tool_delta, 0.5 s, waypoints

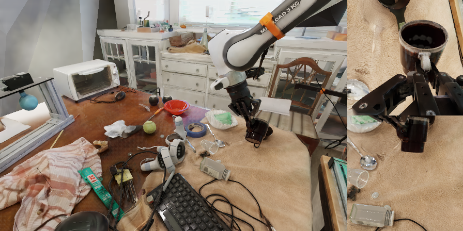R 299 365 556, 45 87 -20, 52 -44 -73, 15. Camera 514, 0 52 85, 100 1 0

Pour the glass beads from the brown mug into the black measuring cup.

R564471498488463516485
